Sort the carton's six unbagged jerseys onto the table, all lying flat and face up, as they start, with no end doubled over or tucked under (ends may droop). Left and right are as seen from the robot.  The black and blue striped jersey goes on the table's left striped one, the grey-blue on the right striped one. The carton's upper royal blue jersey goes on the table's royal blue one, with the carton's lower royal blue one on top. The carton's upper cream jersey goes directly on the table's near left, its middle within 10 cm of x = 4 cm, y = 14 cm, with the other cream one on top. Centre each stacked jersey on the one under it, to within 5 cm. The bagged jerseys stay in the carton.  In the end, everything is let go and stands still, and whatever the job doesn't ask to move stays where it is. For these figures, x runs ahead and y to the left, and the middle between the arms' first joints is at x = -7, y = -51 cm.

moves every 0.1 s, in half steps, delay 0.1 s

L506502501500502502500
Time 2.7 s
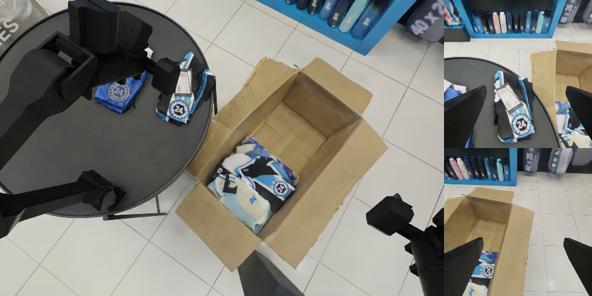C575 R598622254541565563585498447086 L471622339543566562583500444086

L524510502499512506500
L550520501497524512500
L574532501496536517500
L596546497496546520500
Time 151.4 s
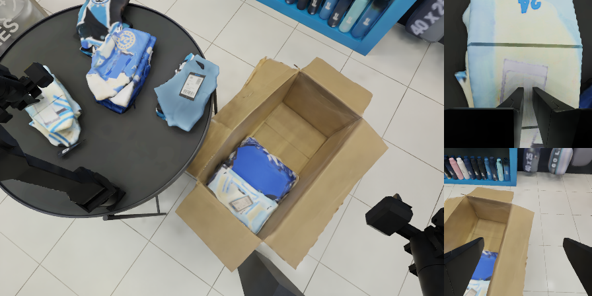C575 R597622254541565563585498447086 L367671336498596527575483564006

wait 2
L500506500
L500510500
L500510498
L500510500
L502508500
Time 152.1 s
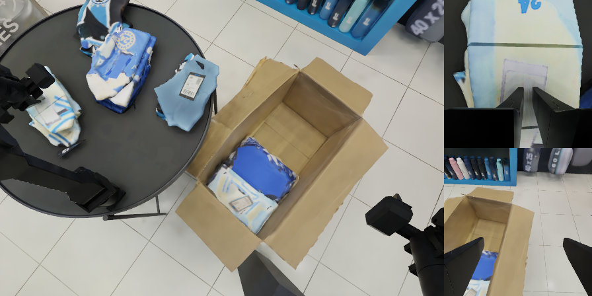C575 R597622254541565563585498447086 L367672336498596527575483564006

L502510500
L500510498
L500510500
L500510500
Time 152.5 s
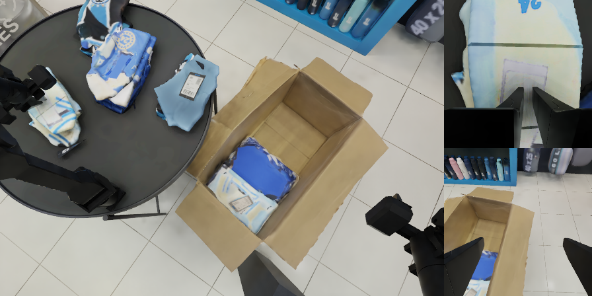C575 R597622254541565563585498447086 L367674336498596527575483564006

L502510500
L502510498
L500510500
L500508500
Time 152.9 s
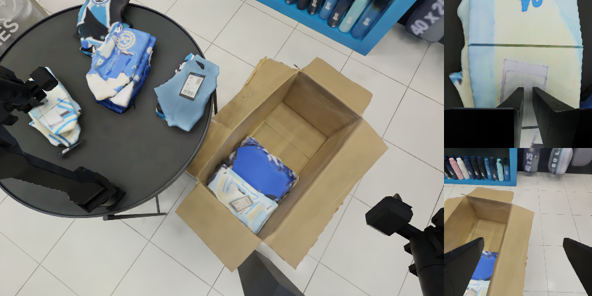C575 R597622254541565563585498447086 L367676336498596527575483564006

L500510500
L502510498
L500510498
L500508500
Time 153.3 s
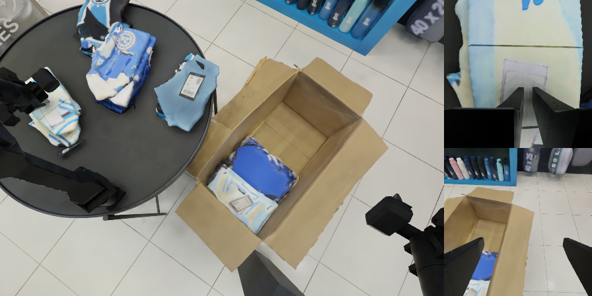C575 R597622254541565563585498447086 L367677336498596527575483564006

L502510500
L502510500
L500510498
L500510500
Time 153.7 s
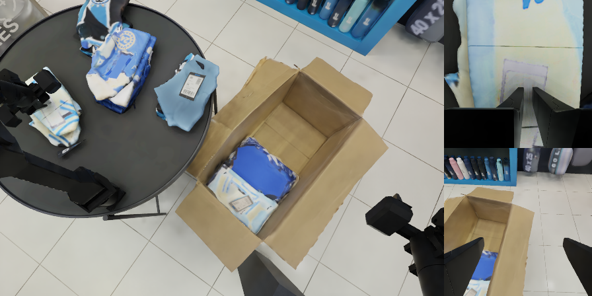C575 R597622254541565563585498447086 L367679336498596527575484564006

L502510500
L502512498
L502510498
L500508500
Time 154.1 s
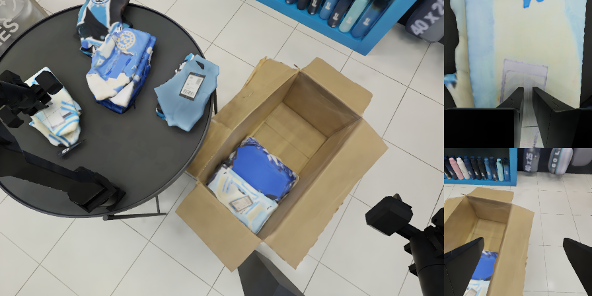C575 R597622254541565563585498447086 L367680336498596528575484564006

L502510500
L500500500
L500500500
hold
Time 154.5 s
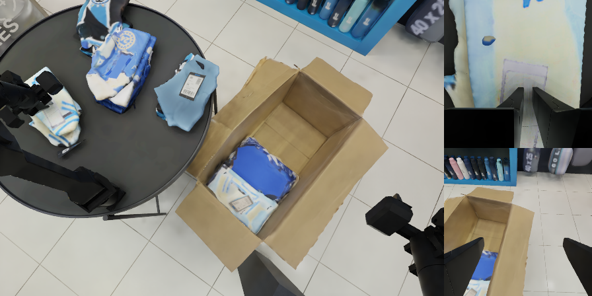C575 R597622254541565563585498447086 L367681336498596527575484564006

hold
L500502500500500500518
L502502498500500500518
L502502500500500500516
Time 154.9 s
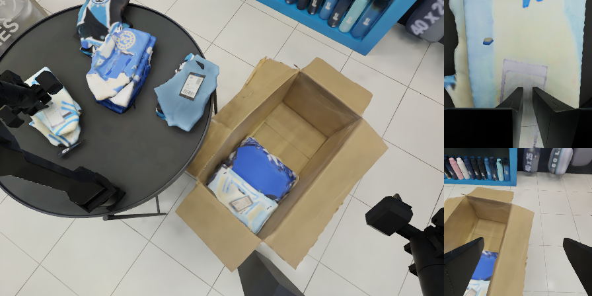C575 R597622254541565563585498447086 L367681336498596528575483564027

hold
hold
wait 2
L502476498
L502452496
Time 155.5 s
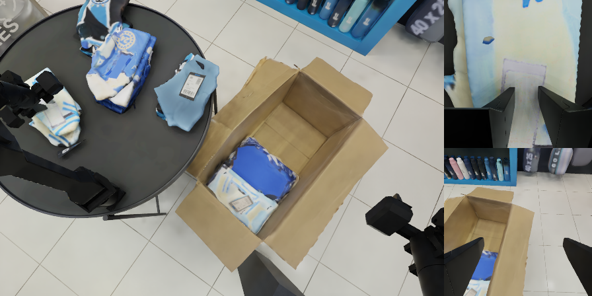C575 R597622254541565563585498447086 L367680336498596528575483564024

L512422481500500500527
L523404470500500500527
L530406461500500500539
L530414461502500500522
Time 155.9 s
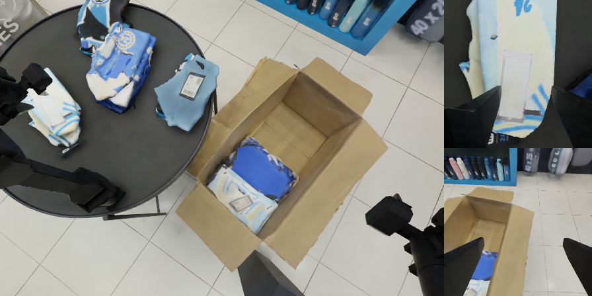C575 R597622254541565563585498447086 L370662331498596527575484564063

L525440469500500500522
L516460480500500500507
L507482491500500500505
L502494498
